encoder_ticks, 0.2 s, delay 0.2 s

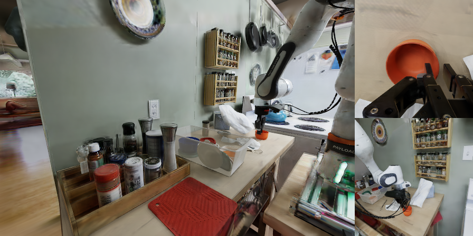R joints -9 1 -18 -158 -13 161 -22, 355 -186 54, 1 -7 -100, -8 99 -7, 22. Camera 32 756 326, 75 -63 -20, -64 -76 -1
1942,2064,1841,252,1904,3882,1802,22

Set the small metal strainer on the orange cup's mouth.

1979,2008,1889,309,1947,3751,2001,22
